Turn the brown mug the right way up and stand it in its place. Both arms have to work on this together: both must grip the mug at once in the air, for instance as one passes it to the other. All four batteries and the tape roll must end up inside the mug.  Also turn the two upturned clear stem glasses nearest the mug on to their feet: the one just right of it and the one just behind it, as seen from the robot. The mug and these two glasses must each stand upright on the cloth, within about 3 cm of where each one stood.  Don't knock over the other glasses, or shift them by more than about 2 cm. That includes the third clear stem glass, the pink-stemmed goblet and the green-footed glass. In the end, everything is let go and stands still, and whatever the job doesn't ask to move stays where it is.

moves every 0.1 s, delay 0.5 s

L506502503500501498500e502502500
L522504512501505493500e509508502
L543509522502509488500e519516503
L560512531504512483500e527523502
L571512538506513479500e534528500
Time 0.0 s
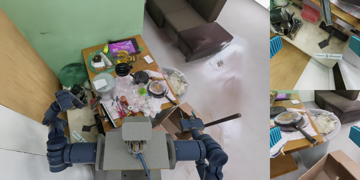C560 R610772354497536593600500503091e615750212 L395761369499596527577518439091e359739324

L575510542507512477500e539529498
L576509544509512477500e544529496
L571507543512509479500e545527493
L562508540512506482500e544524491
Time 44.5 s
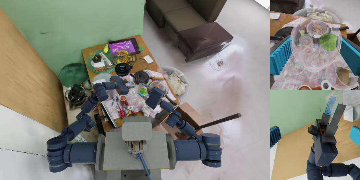C560 R514729383421500562477593471092e620772302 L499746402570557542554495416056e409750334

R501500501524500480500 L499512500
R500500501526500479500 L500513500
R500499500526500478500 L500513500
R501499500528500476500 L500514500
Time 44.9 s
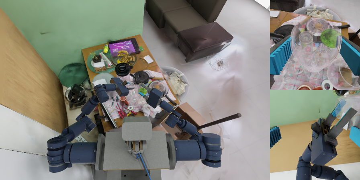C560 R514730383421500562500600500092e625769306 L499752402570557542554495416056e409753331

R501500501530500475500 L500514500
R501500501526500479500e510488509 L500512500
R500499500526500479500e509488509 L500512500
R500500500528500477500 L500513500
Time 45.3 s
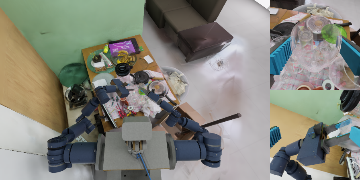C560 R514730383421500562530587538092e632763312 L499757402570557542554495416056e408756329

R500499500526500479500 L500512500
R501499501521500483500 L500511500
R501500501517500486500 L500510500
R500499500512500490500 L499507500
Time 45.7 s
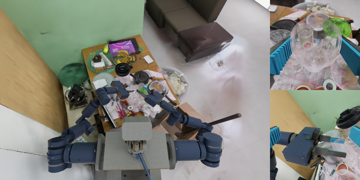C560 R514730383421500562554548569092e638756318 L499763402570557542554495416056e407759327

R500499500504500496500 L499506500
R500500500 L500507500
L500507500
L500504500
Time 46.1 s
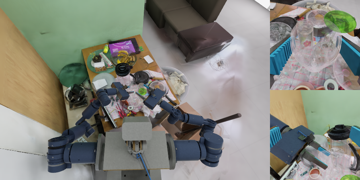C560 R514730383421500561561506579092e641750322 L499768402570557542554495416056e407760325

L500504500
L500505500
L500504500
L500504501
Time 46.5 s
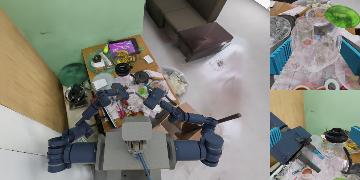C560 R514729383421500562562501579092e642748324 L499771402570557542554495416056e406762323

L500504501
L500503500
L500502500
L500503500
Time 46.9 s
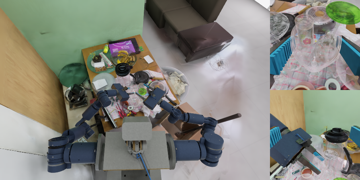C560 R514729383421500562562501579092e642748324 L499772402570557542554495416056e406762322

L500503500
hold
L500501500
L500502500
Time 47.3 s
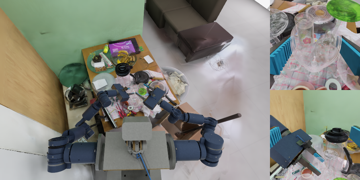C560 R514729383421500562562501579092e642748324 L499774402570557542554495416056e406763322

L500503500
L500503500
hold
hold
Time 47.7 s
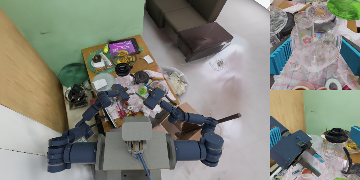C560 R514729383421500562562501579092e642748324 L499775402570557542554495416056e406763322

L500501500
L499503500
L499503500
L500502500
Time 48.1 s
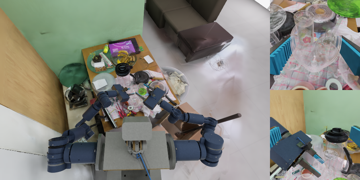C560 R514729383421500562562501579092e642748324 L499776402570557542554495416056e406763321

L501502500
hold
hold
hold
hold
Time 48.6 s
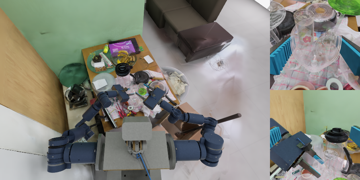C560 R514729383421500562562501579092e642748324 L499777402570557542554495416056e406764321

L500501500
L500502500
L500502500
L500502500
L500503500
L500500500
L500500500
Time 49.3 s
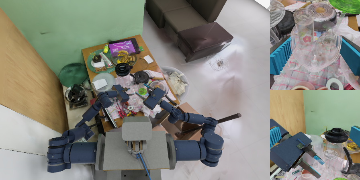C560 R514729383421500562562501579092e642748324 L499777403570557543554495416056e406764321

hold
hold
L500501500500500500514
L500501500500500500509
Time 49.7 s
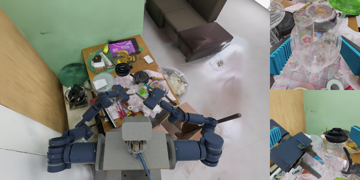C560 R514729383421500562562501579092e642748324 L499777403571556543554496416056e406764320

hold
hold
hold
hold
hold
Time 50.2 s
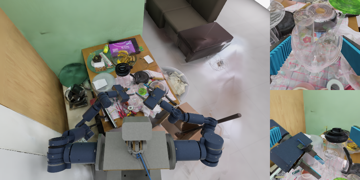C560 R514729383421500562562501579092e642748324 L499777403571557543554496416067e406764320

L493494496
L486489492
L481484489
L476482486
L476483487
L479484488
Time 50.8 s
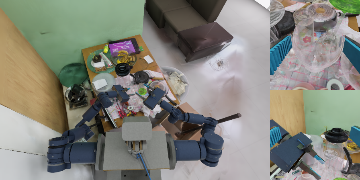C560 R514729383421500562562501579092e642748324 L498776402570557543554496416065e404764320

L489491493500500500517
L497499499500500500517
hold
hold
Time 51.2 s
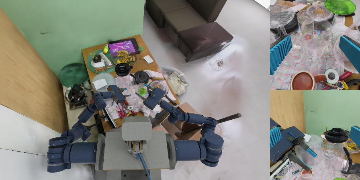C560 R514729383421500562562501579092e642748324 L489769396570557543554496416065e399765319

hold
hold
hold
hold
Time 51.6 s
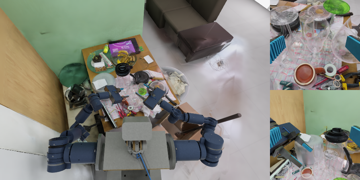C560 R514729383421500562562501579092e642748324 L486767395570557543554496416082e395764319

hold
hold
L498513500499503504500e490495505
L488545502498507511500e467483514
L471567507496507515500e451473517
L466554508496504512500e461475513
L482522505498501505500e483489505
L496503502
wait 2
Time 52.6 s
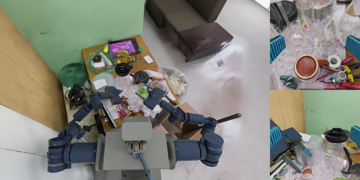C560 R514729383421500562562501579092e642748324 L480785395565568535548499412082e387760322

hold
R496503505e495502502
R486509517500501501500e485502509
R473516527e473501517
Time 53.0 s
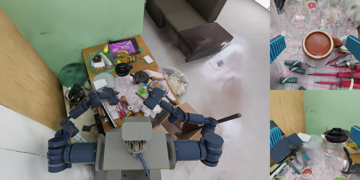C560 R514729383421500562562501579092e640748324 L475790397562571533547500412082e380755324

R464522531e465499521
R461522529e463497521
R466518522e468495517
R477511513e479497511
R491504504e492499504
R498500500
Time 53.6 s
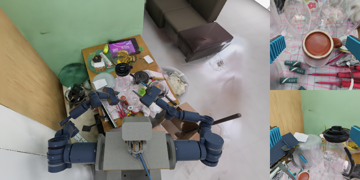C560 R504737394422500563563502578092e633748329 L475790397562571533547500412082e380755324

hold
hold
hold
L503505500
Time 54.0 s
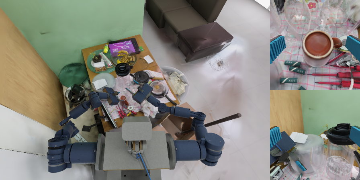C560 R494742400422500563563501578092e623747334 L475790397562571533547500412082e380755324

L506511500
L505511500
L505511501
L505512501
L505512501
L503507501
